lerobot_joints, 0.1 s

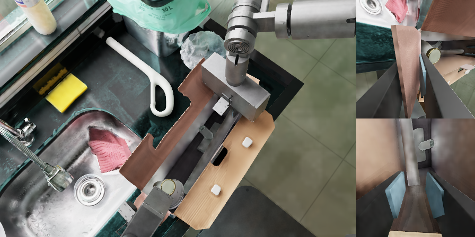R joints 11 87 127 46 -41 71 -60, 449 -225 179, -10 -5 -99, 99 -7 -9, 29. L joints -144 -93 144 -103 -49 100 -85, 429 84 215, 16 -46 -88, 7 -88 47, 12. Camera 357 86 940, 21 -25 -94, -76 -65 0
{"right_j1.pos": 11.4, "right_j2.pos": 87.4, "right_j3.pos": 127.3, "right_j4.pos": 45.8, "right_j5.pos": -41.3, "right_j6.pos": 71.5, "right_j7.pos": -59.7, "right_grip.pos": 35, "left_j1.pos": -143.7, "left_j2.pos": -93.3, "left_j3.pos": 143.6, "left_j4.pos": -103.3, "left_j5.pos": -48.9, "left_j6.pos": 100.1, "left_j7.pos": -84.7, "left_grip.pos": 14}

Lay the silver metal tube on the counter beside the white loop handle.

{"right_j1.pos": 11.1, "right_j2.pos": 87.3, "right_j3.pos": 127.7, "right_j4.pos": 45.2, "right_j5.pos": -41.6, "right_j6.pos": 72.4, "right_j7.pos": -62.1, "right_grip.pos": 35, "left_j1.pos": -143.6, "left_j2.pos": -93.2, "left_j3.pos": 143.8, "left_j4.pos": -103.2, "left_j5.pos": -49.0, "left_j6.pos": 100.2, "left_j7.pos": -84.3, "left_grip.pos": 11}
